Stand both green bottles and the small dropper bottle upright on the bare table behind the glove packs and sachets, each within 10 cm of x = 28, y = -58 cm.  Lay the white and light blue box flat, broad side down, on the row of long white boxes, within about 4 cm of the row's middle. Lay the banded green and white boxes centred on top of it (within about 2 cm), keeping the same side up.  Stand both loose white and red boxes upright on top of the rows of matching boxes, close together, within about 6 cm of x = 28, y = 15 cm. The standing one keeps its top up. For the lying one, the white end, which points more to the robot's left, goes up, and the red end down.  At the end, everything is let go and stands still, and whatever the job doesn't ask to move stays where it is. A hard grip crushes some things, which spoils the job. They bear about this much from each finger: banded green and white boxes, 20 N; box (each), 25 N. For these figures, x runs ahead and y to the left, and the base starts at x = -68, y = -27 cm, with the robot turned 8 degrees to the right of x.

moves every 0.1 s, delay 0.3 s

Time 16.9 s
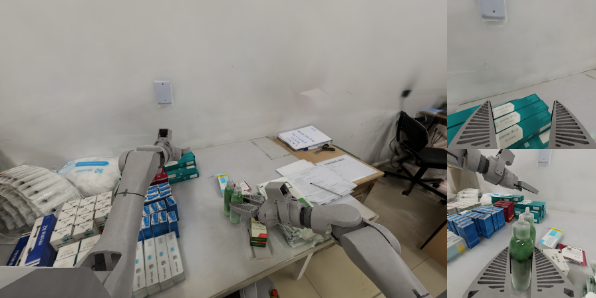C530 R515624374429541557562499578043e583597241 L447611443499543590600500502119e439590285 E500530

R508450490
R516450496500500499500
R523453503500501499500
R534464515500503500500
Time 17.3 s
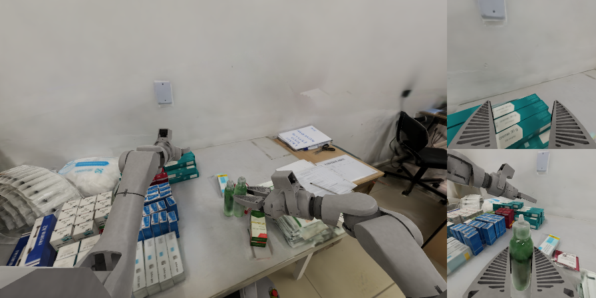C530 R518610372428540557562500578043e585596242 L447611443499543590600500502119e439590285 E500530

R542472522500504500500
R544484531500505500500
R541491536501505500500
R530498548501506500500
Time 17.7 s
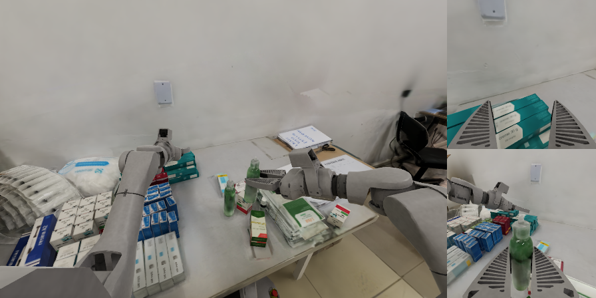C530 R527595373430541558564500577043e590595250 L447611443499543590600500502119e439590285 E500530

R521501558501508500500
R508504567501509500500
R500505571501509500500
R491505572501509501500
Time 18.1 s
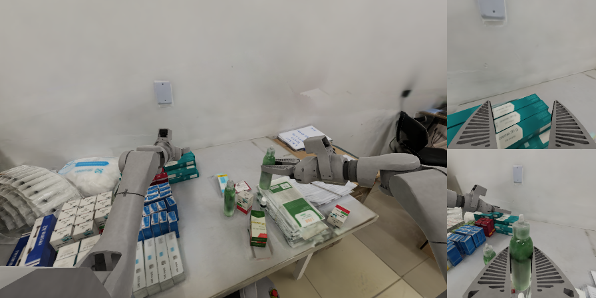C530 R544593391435541564571501571043e592593263 L447611443499543590600500502119e439590285 E500530

R487504572502509501500
R481505570502509501500
R479506570501509501500
R477508567501508501500
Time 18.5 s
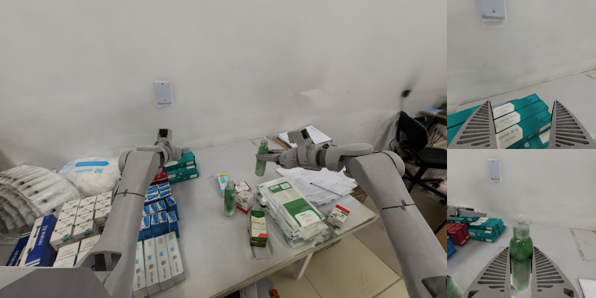C530 R543599419445542572580501561043e584591280 L447611443499543590600500502119e439590285 E500530

R477509566501508501500
R478510558501507501500
R479511550501506501500
R482516535501504501500
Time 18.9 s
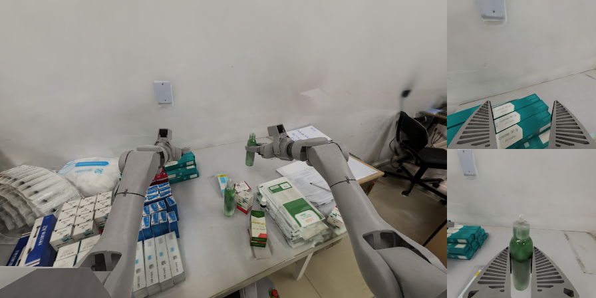C530 R535606446455542579587500550043e570585296 L447611443499543590600500502119e439590285 E500530

R483520522
R487520511
R491516505
R495507502
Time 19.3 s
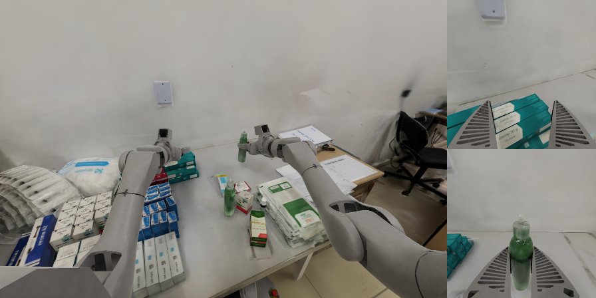C530 R528614463460541582590501543043e559576307 L447611443499543590600500502119e439590285 E500530

R498500501
R499497501
R499497501
R499497501
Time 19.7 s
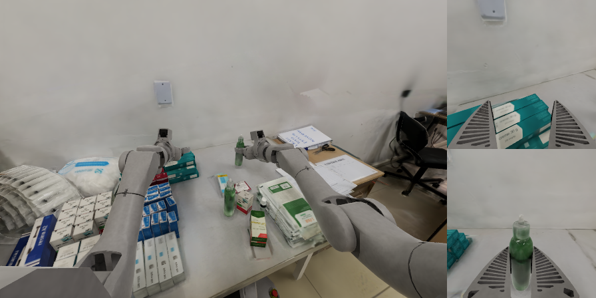C530 R526620464460541582590501543043e556573309 L447611443499543590600500502119e439590285 E500530

R499497501
R499497501
R500498501
hold
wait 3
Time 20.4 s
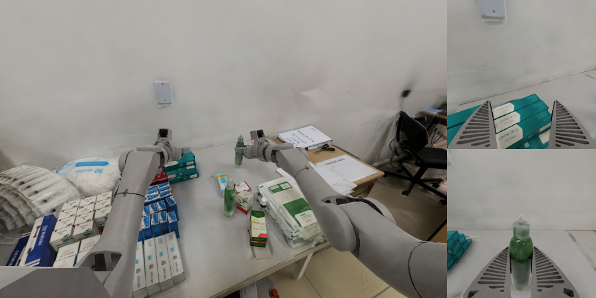C530 R525619465460541582590501543043e556573309 L447611443499543590600500502119e439590285 E500530

R500506500
R500512500
R500514500
R500513500
R500509500
R499506500
